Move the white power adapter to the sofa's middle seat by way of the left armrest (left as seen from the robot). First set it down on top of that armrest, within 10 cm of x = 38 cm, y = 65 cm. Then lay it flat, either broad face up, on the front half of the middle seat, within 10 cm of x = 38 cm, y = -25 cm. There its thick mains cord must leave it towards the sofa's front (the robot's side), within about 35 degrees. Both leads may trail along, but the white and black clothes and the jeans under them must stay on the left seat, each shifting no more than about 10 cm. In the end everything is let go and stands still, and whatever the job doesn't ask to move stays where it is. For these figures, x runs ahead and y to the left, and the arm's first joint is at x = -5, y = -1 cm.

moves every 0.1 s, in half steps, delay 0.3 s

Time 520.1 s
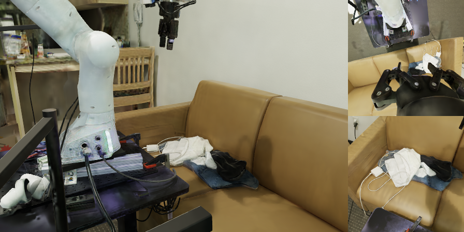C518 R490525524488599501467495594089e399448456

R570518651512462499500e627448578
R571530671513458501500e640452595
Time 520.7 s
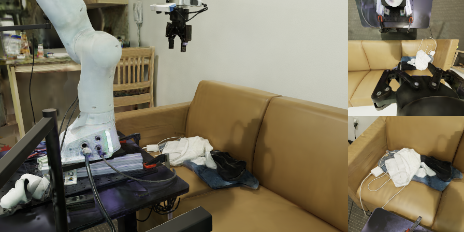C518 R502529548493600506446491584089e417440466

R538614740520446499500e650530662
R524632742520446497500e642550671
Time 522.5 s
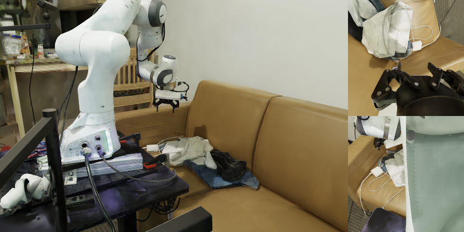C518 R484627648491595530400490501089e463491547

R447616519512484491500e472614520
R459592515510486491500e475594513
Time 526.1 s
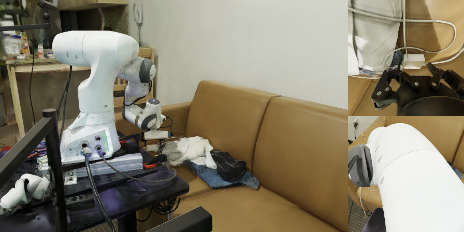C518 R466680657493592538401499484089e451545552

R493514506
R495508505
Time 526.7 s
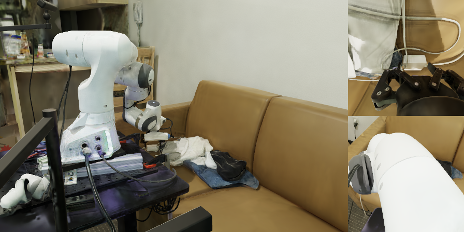C518 R465682658493592539401499484089e450549551

R496502501
R496502501
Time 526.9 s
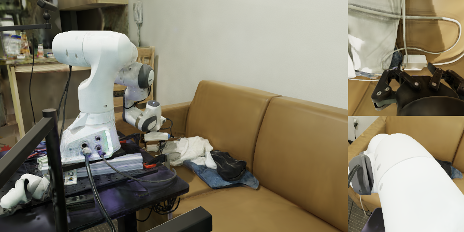C518 R465682658493592539401500484089e450550551

hold
hold
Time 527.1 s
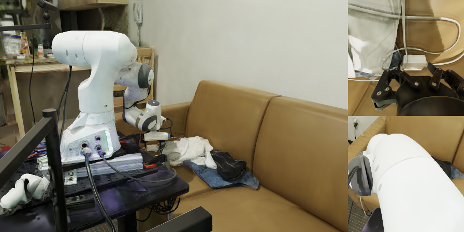C518 R465683658493592537401499484089e449550551

R503502497
R503502497
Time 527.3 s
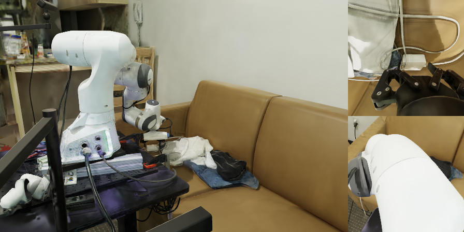C518 R464682659494593537401499485089e449550551

hold
hold
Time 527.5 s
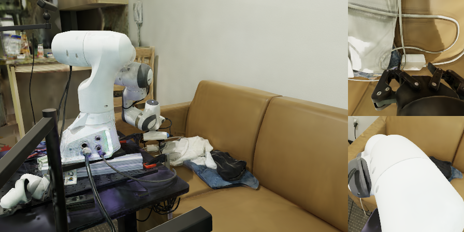C518 R464683659494593537401500485089e448550551

hold
hold
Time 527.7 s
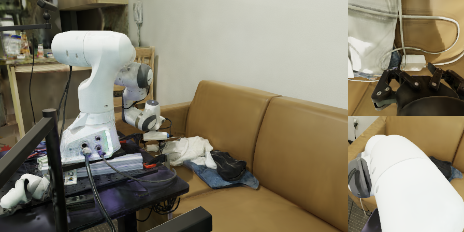C518 R464683658494593536401500485089e448550551

R504498501500500500460
R502498499500500500460
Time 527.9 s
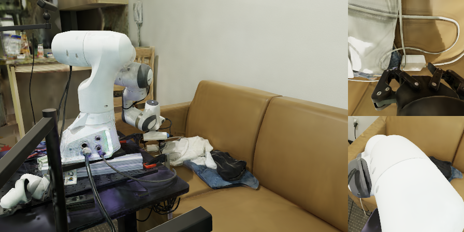C518 R464683658494593536401500484089e448550551

R500498500500500500460
R498498501500500500460
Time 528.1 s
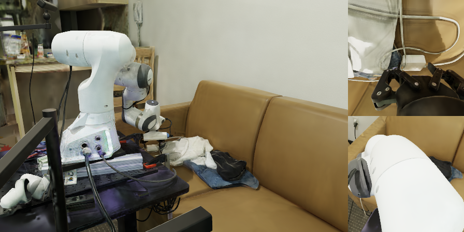C518 R465683658494593536401500484088e448550551

R498498501500500500460
R498498501500500500460
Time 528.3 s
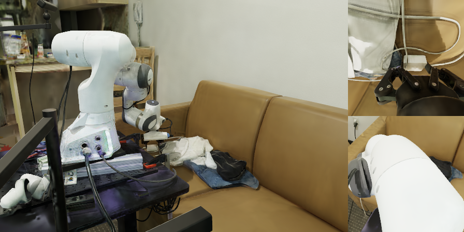C518 R465683658494593536401500484072e449550551

hold
hold
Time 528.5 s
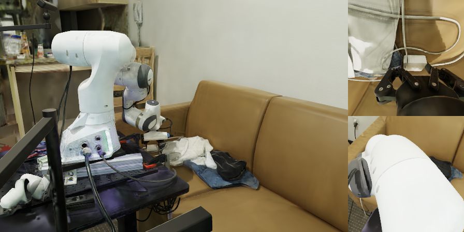C518 R465683658494593536401500484072e449550551

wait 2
R498486499
R497474497
R495448495
R494420491
R490384486502492501490
R488354480503484503490
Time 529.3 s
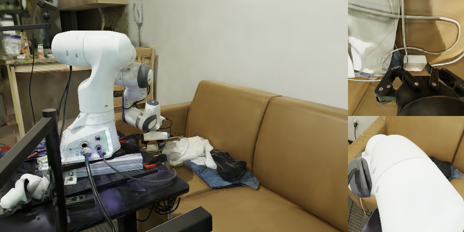C518 R465683658495593537401500484072e449549551

R488336470504470507490
R488328462504460507490
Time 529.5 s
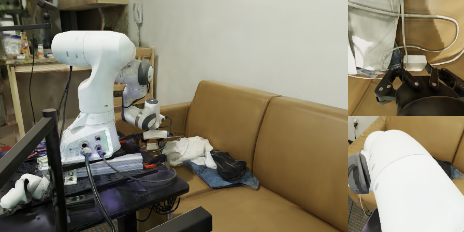C518 R465679659495593538401501485072e449545553

R487326454506452507490
R486328450508448506490
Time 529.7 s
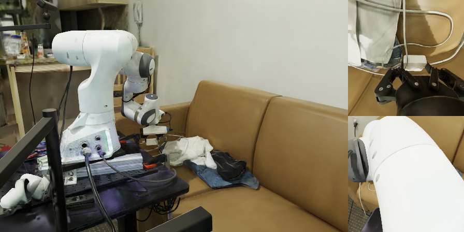C518 R464671660494592539402501482072e452536554

R482334449510444508490
R478338448508442508490
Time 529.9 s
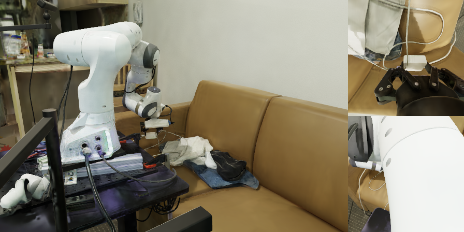C518 R464660660488591540404499474072e458525554

R472340452510440508490
R470342456510440508490
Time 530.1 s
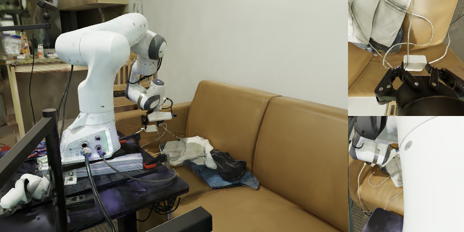C518 R464648659482589541407499463072e466515552

R449354481510442508490
R431368504510444506490
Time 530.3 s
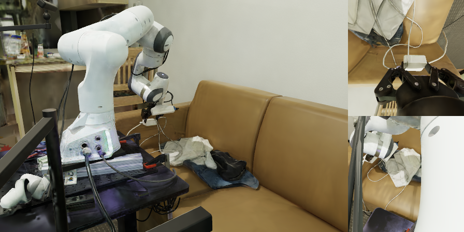C518 R463638658475588541413498451072e473507547

R419404528509454504490
R413438546511462503490
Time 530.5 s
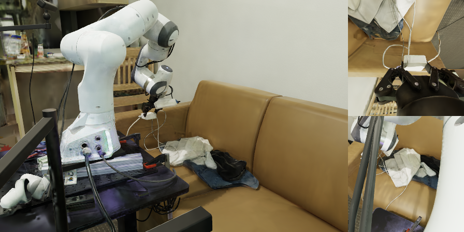C518 R461627656467586539421497439072e478500543

R418464557509468504490
R423486567507478502490
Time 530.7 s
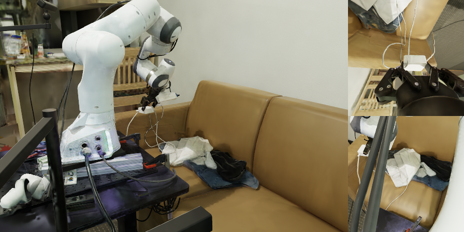C518 R457619657460585536430497429072e480496540

R427498574507486502490
R432506577507492502490
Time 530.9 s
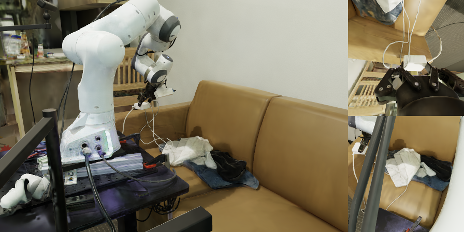C518 R451614659457584534436498423072e479495541

R448510562504494501490
R462518550
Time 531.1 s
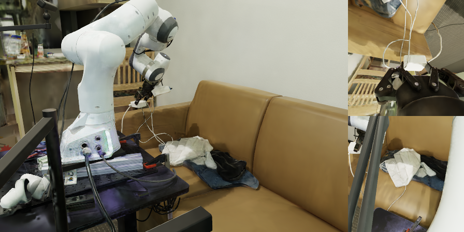C518 R446612663455583532440498420072e476497543

R472520543
R477520537
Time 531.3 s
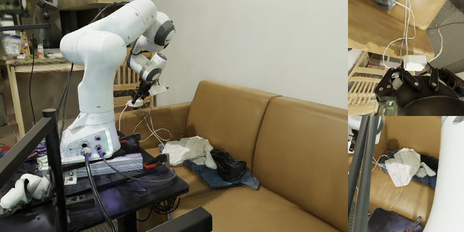C518 R441613667454583533442500419072e473499545

R478518535
R481514530
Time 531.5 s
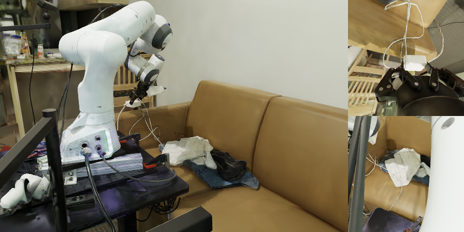C518 R438614670454583532443500418072e471502548

R484512525
R489512520
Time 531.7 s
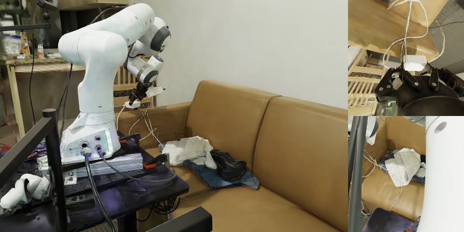C518 R437616672454583532443500418072e469505549

R490514515
R491514513
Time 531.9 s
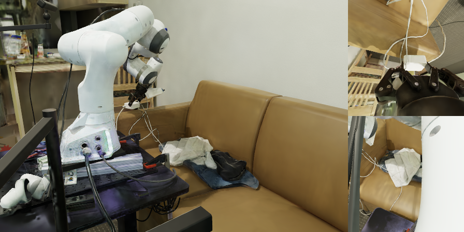C518 R436618673454583532443500418072e468507550

R491514513
R491508513
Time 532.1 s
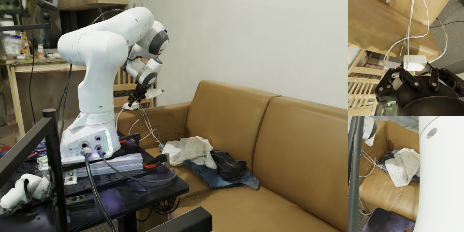C518 R435619674454583533443500418072e467508550

R491502513
R491498513
